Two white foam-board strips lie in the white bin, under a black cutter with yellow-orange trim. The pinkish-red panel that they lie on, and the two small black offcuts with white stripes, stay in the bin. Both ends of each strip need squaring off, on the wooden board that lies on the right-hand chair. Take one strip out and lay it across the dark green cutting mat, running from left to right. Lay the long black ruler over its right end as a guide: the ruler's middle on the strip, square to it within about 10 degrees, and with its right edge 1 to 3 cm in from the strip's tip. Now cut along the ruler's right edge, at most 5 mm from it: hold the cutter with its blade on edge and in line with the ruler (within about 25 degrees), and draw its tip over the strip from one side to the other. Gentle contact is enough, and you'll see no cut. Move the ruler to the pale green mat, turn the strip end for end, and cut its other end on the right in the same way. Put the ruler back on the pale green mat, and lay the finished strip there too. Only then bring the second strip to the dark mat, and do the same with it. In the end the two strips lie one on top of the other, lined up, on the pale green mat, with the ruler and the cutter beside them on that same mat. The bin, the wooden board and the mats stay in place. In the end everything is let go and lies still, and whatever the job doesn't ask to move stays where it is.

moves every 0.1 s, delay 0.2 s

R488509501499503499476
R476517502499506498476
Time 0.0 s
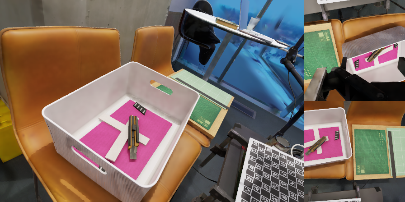C536 R589517326474596503435485425084e696431248

R474518503499506498478
R466523504498507497488
R462524505498509497500
R456525507498510497500
R452527507497511497500
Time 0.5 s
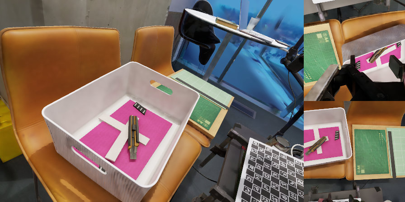C536 R584523326476597504431486429060e690427252

R451529508497511497500
R450529508497511497500
R450530508497511497500
R449530508497511497500
R450530508497511497500
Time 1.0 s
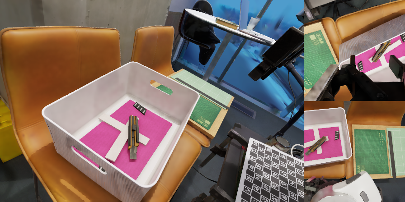C536 R570533327480598505423488438060e672421262

R451531509497511497500
R452532511498511496500
R454533512498511496500
R455534513499511496500
R456536513499511496500
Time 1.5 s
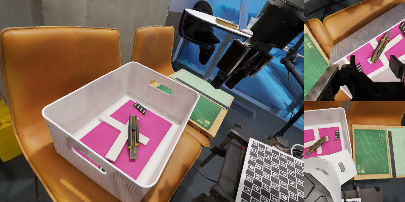C536 R554544327485599503415489448060e653420274

R456537512499511496500
R457538511499511497500
R457539510498511497500
R458540509498511497500
R459541509499511497500
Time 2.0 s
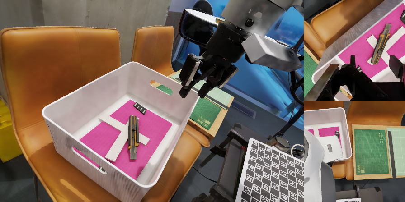C536 R541557329490599503409492460060e635425285

R461543509499511497500
R463544509500510497500
R464545510500510497500
R465545510500510497500
R466546511500511497500
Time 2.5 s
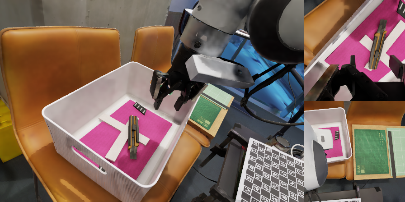C536 R530571330494600501404495472060e620434294

R467546511500510497500
R470545510500509497500
R473541509500508497500
R479531508500507497500
R485526508501505498500
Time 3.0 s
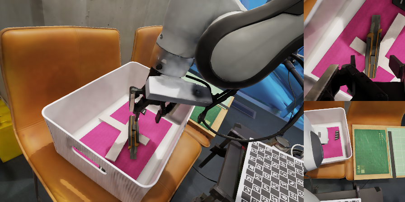C536 R520587331498600499402498483060e607446298

R490522507501503498500
R494519506501502498500
R495516505
R495514504
R495510504
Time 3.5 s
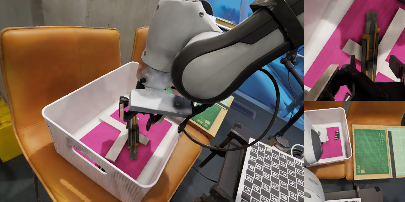C536 R517597332500600499401499486060e600455300

R496509504
R496509504
R496510504
R496510504
R496507505
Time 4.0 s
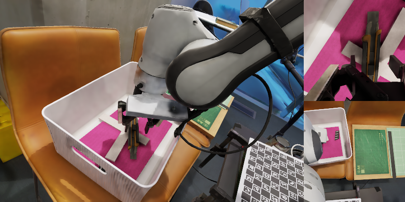C536 R517601331501600499401500486060e599457301

R496505505
R496502505
R496501504
R496501504
R497501504
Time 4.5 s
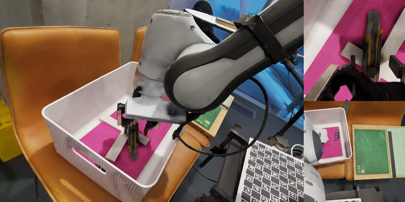C536 R516603332501600499401500487060e598459301

R497501503
R498501502
R499501502
hold
hold
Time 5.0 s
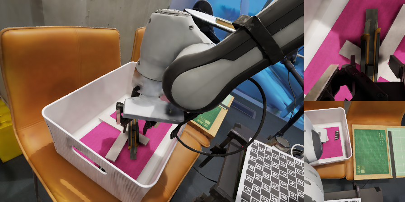C536 R515603332500600500401500488060e597459301

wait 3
R501503501
R501507502500501500500
R500511503
R500513503
R499513502
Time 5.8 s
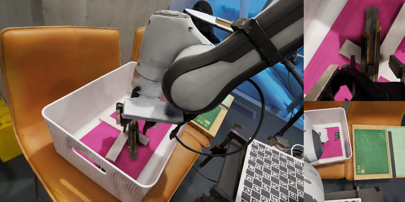C536 R516604333500600500401500488060e597460301

R499513502
R499511501
R499510501
R499507501
R499504501
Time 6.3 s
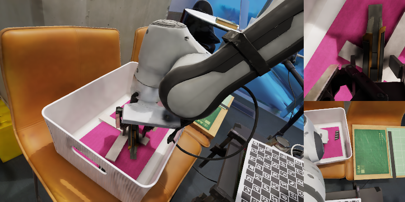C536 R516608334501600500401501488060e595463302

R499502501
hold
R500502500500500500460
R500502500500500500460
R501502500499500500460
